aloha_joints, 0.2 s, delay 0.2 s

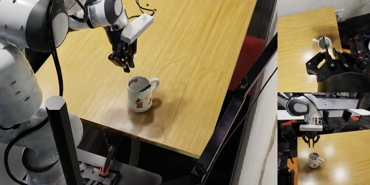R joints 8 -9 -13 -143 -24 129 -66, 431 -96 192, -6 -28 -96, -97 25 -1, 25. Camera -474 -453 1120, 64 23 -74, 33 -94 0
[0.136, -0.155, -0.229, -2.499, -0.414, 2.252, -1.147, 0.29]

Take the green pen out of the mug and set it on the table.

[0.136, -0.108, -0.236, -2.511, -0.465, 2.329, -1.231, 0.29]
